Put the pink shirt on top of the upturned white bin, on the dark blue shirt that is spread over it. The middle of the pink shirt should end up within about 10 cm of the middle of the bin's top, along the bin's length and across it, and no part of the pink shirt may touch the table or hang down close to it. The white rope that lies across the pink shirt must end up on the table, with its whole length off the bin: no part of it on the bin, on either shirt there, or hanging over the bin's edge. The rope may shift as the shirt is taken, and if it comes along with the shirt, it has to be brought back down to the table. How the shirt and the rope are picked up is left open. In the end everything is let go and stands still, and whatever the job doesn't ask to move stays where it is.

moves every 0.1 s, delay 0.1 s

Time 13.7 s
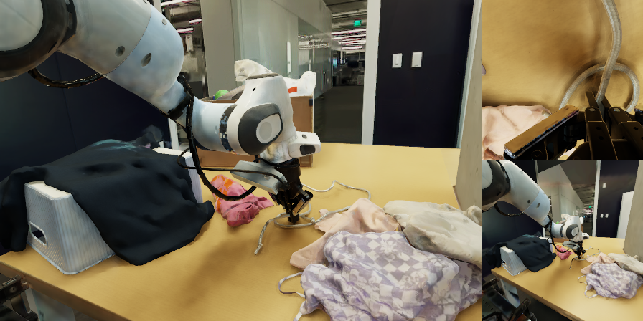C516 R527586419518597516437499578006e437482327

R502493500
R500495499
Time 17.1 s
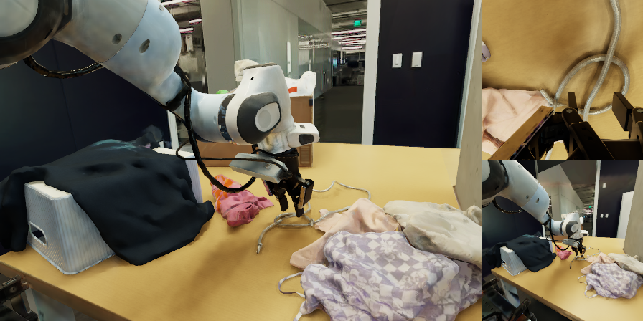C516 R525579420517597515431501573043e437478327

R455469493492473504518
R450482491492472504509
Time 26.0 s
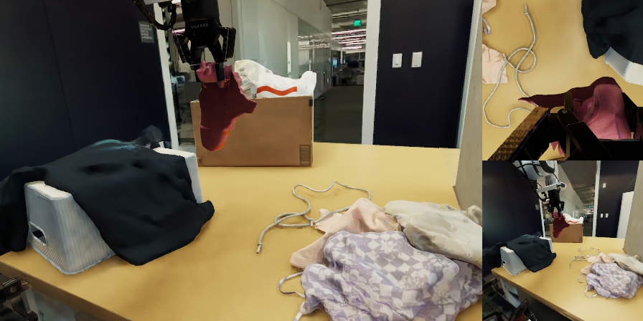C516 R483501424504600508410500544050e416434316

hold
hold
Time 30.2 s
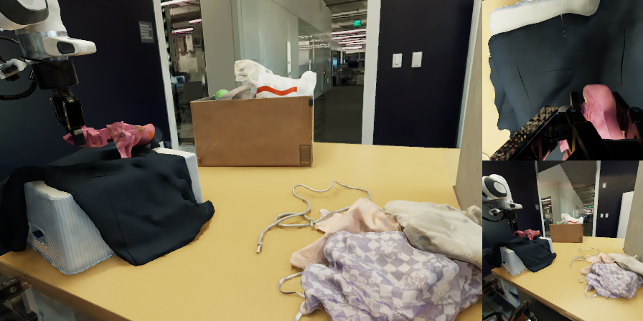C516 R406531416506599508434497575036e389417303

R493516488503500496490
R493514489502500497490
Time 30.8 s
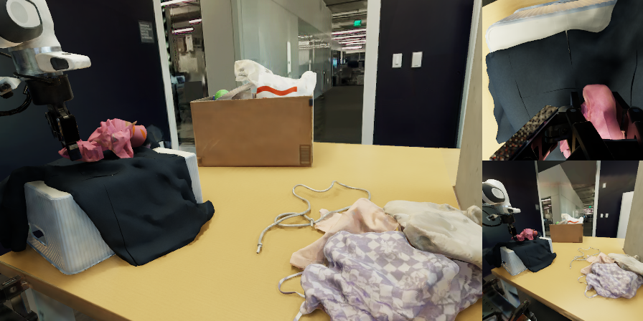C516 R404538413506599509434497575036e389417303

R496510495502500497490
R496510496502500497490
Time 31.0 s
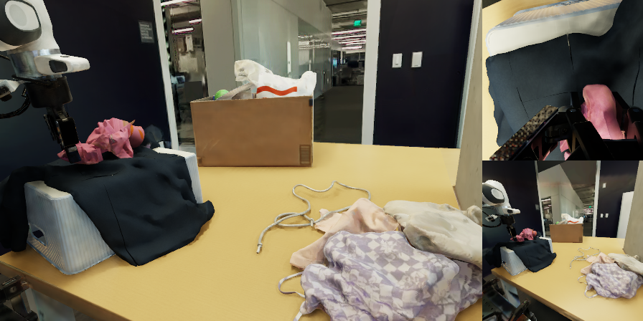C516 R404539412506599509434497575036e389417303

R496508497502500497490
R497505499502500497490
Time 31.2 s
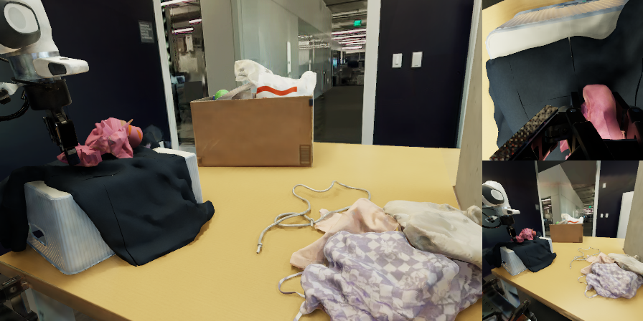C516 R403540412507599509434497575036e389417303

R497504499
R497503500
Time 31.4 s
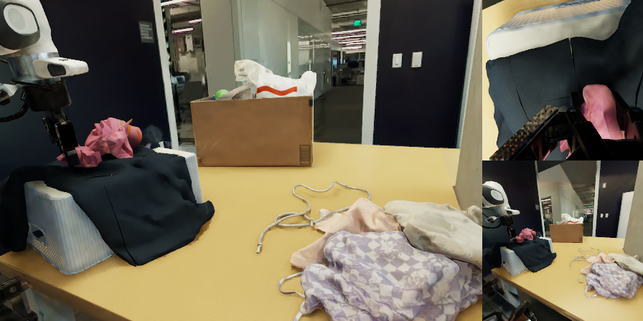C516 R403540412507599509434498575036e389417303

R497503500
R497503500
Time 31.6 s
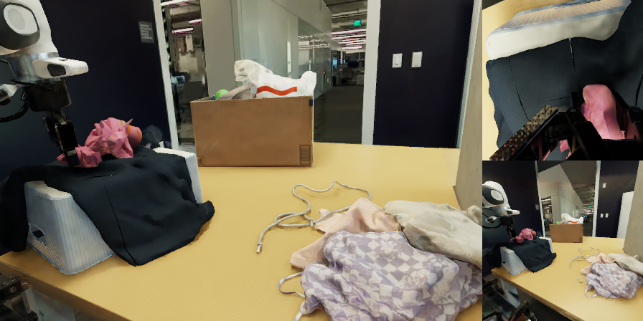C516 R403540412507599509434498575036e389417303

R497503499
R497502499
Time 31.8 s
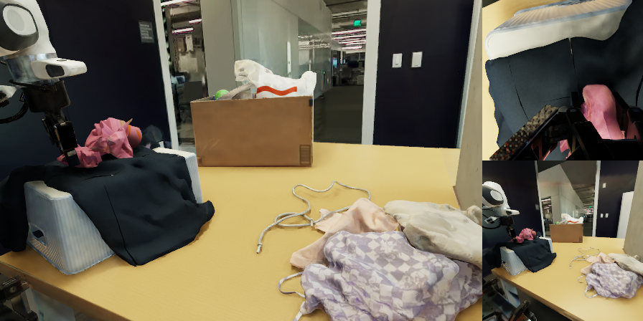C516 R403540412509599510434498575036e389417303

R497501499
R497501499
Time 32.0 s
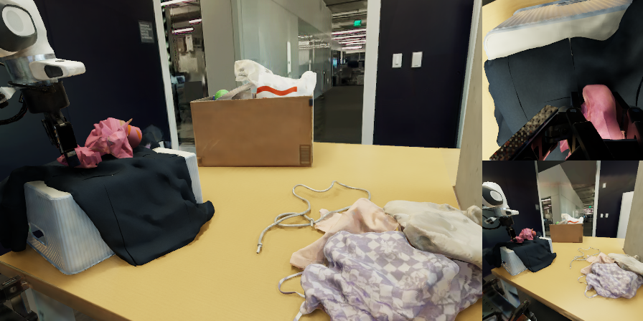C516 R403541412510599511434498575036e389417303

R498500499
R498500498
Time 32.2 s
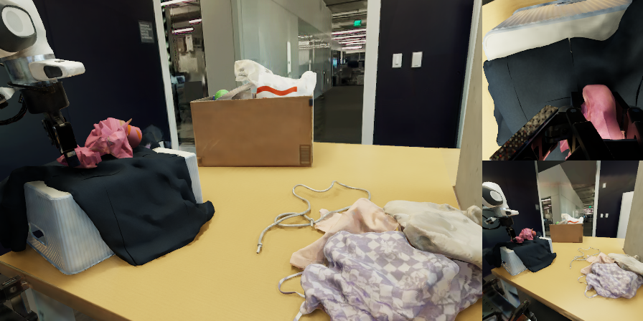C516 R403541412510599511434498575036e389417303

R498500498
hold
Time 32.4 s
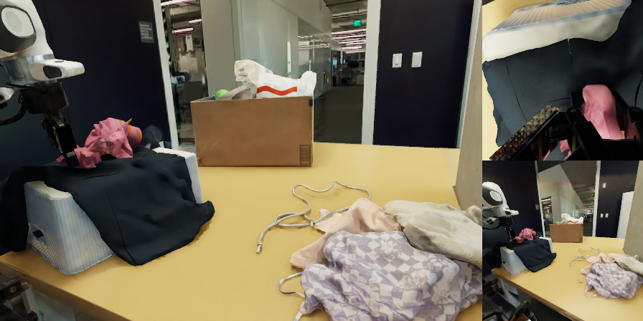C516 R403541412509599511434498575036e389417303

hold
hold
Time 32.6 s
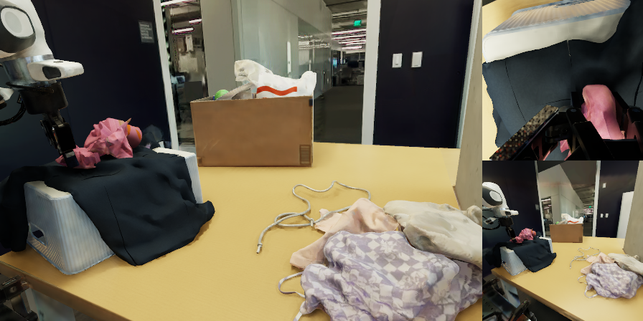C516 R402541412509599511434498575036e389417303

hold
hold
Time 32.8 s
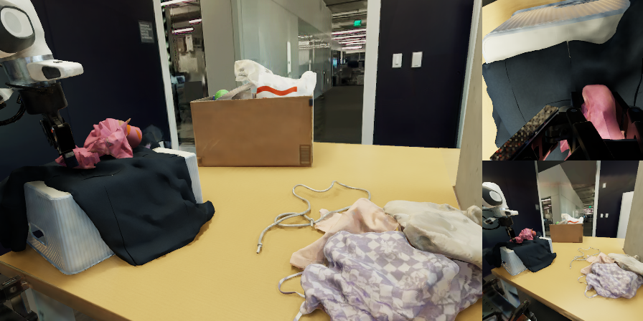C516 R402541412509599511434498575035e389416303

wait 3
R502499500500500501540
R502499500500500501540
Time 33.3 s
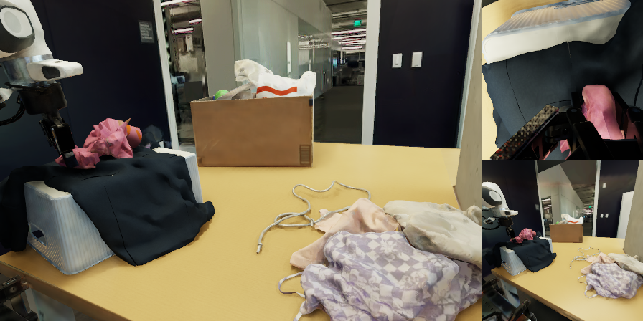C516 R402541411509599511434498575035e389416303

R501499500500500501540
R501498501500500501540
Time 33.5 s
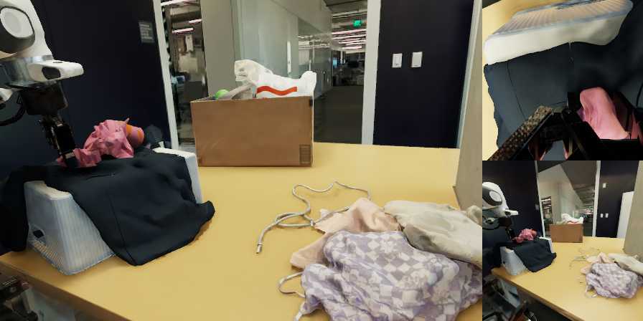C516 R403541411509599511434498575048e389416303

R499497503500500501536
R499497503500500500527
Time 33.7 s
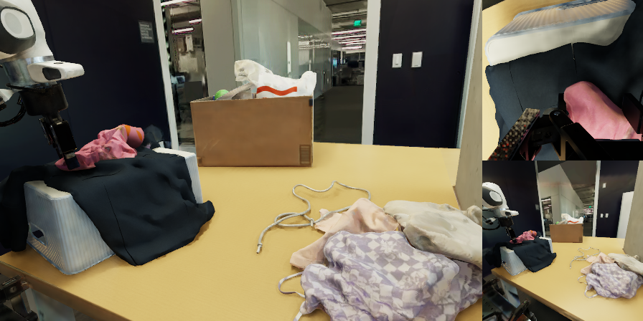C516 R403542411509599510435498576066e389416302

R499497503500499500518
R499497503500499500510
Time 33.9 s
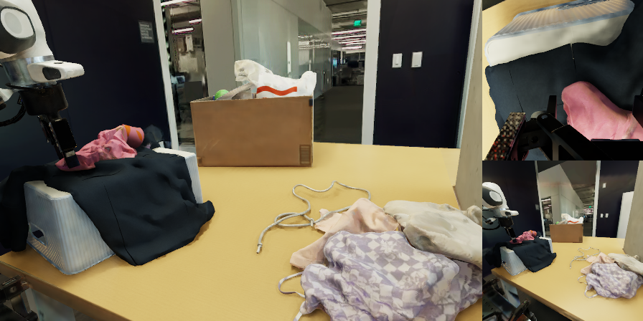C516 R403541411509599510435498576083e389416302

R500498503
R500499503
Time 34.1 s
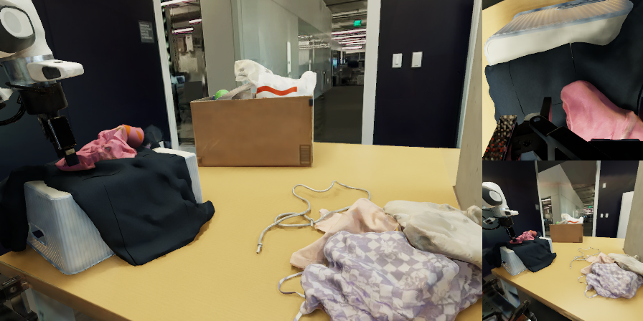C516 R403541411509599511435498576088e389416302

R500500502
hold
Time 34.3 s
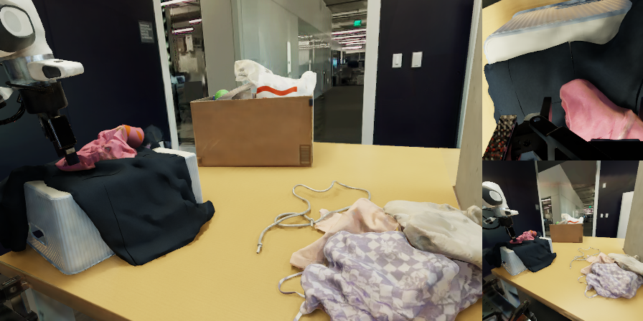C516 R403541411509599511434497575088e389416302

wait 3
R500478500
R500455500
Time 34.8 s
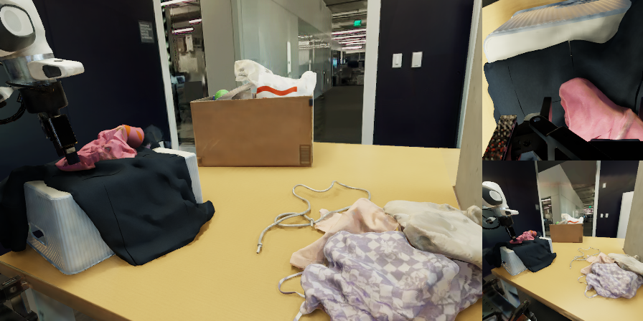C516 R403540411509599511434498575088e389416302

R500433500
R499420499
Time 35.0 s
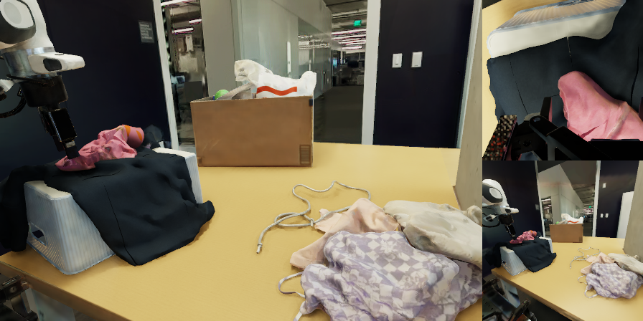C516 R403535412508599510434498575088e388415300

R499416496
R499418495
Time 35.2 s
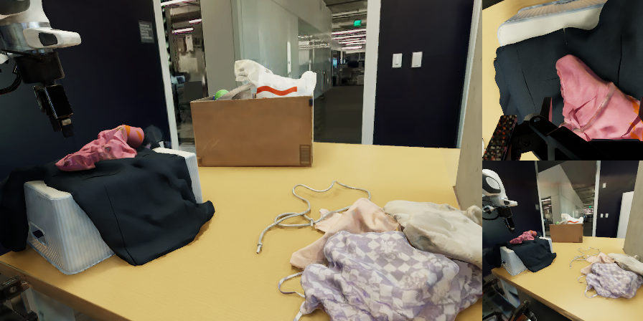C516 R403523413508599510434498575088e386414296

R500444495
R501470496
